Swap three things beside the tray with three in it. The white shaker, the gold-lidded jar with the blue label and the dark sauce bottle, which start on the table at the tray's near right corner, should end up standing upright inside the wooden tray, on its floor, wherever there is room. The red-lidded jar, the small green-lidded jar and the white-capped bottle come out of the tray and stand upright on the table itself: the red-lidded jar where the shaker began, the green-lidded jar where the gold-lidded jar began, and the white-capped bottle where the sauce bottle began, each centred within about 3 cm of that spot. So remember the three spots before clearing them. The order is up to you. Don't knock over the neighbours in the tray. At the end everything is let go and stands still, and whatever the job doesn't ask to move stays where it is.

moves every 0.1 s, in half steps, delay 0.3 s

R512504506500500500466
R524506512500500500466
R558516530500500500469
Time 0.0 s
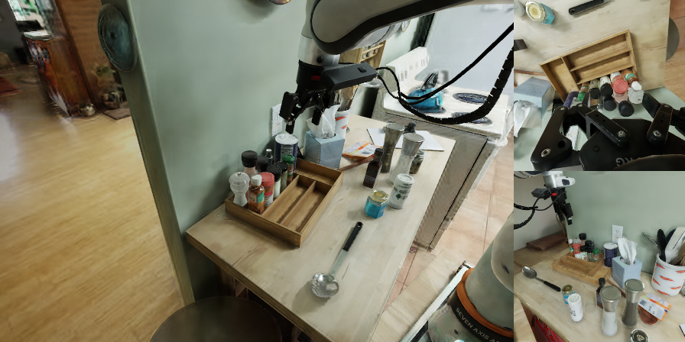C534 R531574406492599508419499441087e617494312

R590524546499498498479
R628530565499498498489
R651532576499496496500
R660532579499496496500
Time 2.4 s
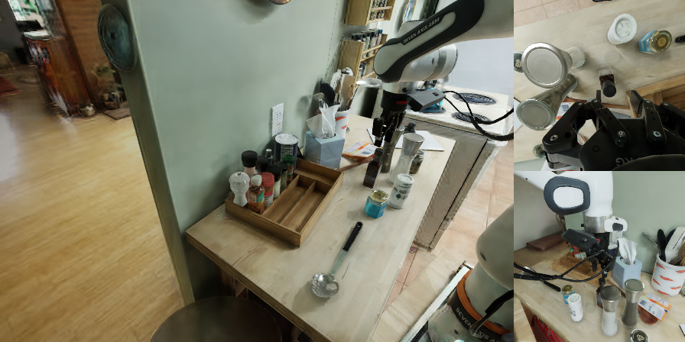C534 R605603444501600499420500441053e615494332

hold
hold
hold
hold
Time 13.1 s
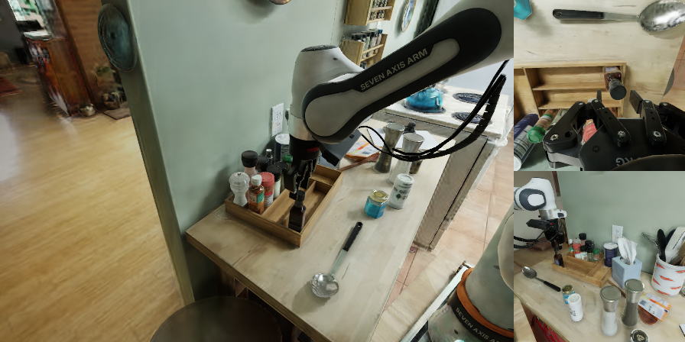C534 R529609387499600501441500419052e613493316

R428442544495508494500
R414464552495512494500
R406484558494514492500
R404508559493514490500
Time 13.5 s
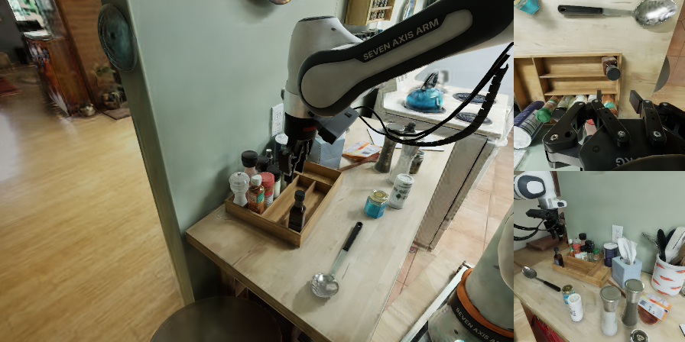C534 R524596389497600502441500419052e614493315

R406524558495512489500
R417542552495512489500
R429556549497510490500
R450558536499508488500
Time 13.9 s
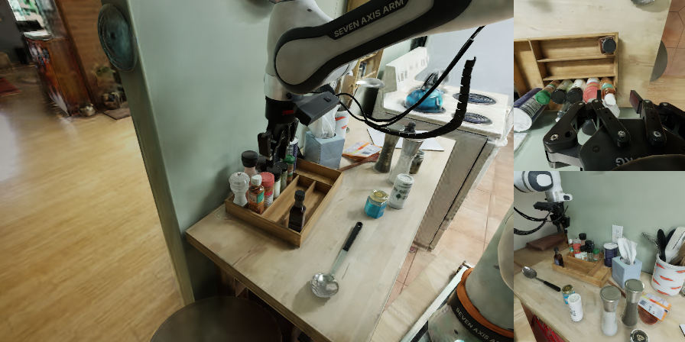C534 R512591396495600501438498421052e607494322

R465554527500506490500
R477538519503506493500
R484524516504506495500
R489512513504506495500
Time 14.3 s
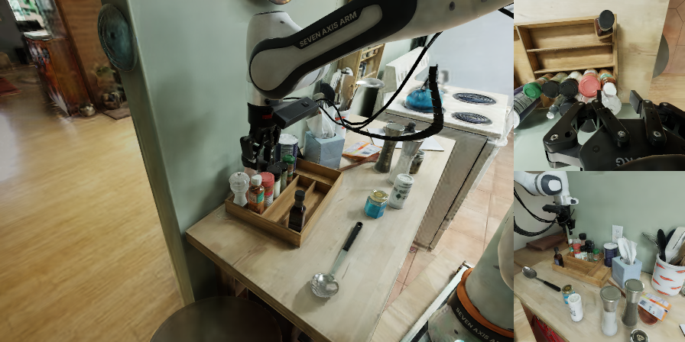C534 R504597401498600499436497423052e598496331

R491508511504506495500
R491508511504506495500
R491508511504504495500
R491508509502504496500
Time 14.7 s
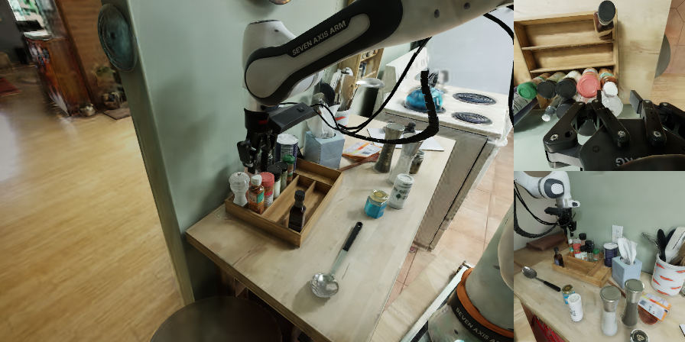C534 R503600402498600498436497423052e595497334

R495508506
R497506507
R502502506
R504498502
